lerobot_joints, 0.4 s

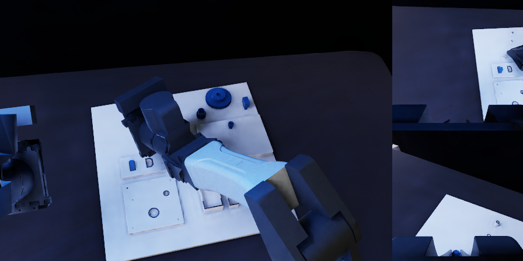R joints 29 128 88 11 0 0, 528 42 66, 77 43 -47, 49 -87 0, 11. L joints -9 81 73 -43 -6 -7, 347 210 190, 63 1 -78, 2 -100 0, 23. Camera -3 3 823, 57 -9 -82, -15 -99 0
{"right_j1.pos": 29.0, "right_j2.pos": 127.9, "right_j3.pos": 88.2, "right_j4.pos": 11.4, "right_j5.pos": -0.1, "right_j6.pos": -0.3, "right_grip.pos": 14, "left_j1.pos": -8.7, "left_j2.pos": 81.2, "left_j3.pos": 72.9, "left_j4.pos": -43.1, "left_j5.pos": -6.1, "left_j6.pos": -7.4, "left_grip.pos": 31}

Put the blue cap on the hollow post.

{"right_j1.pos": 29.1, "right_j2.pos": 127.7, "right_j3.pos": 87.5, "right_j4.pos": 11.2, "right_j5.pos": 0.3, "right_j6.pos": 0.2, "right_grip.pos": 0, "left_j1.pos": -8.7, "left_j2.pos": 81.2, "left_j3.pos": 72.9, "left_j4.pos": -43.1, "left_j5.pos": -6.1, "left_j6.pos": -7.4, "left_grip.pos": 31}
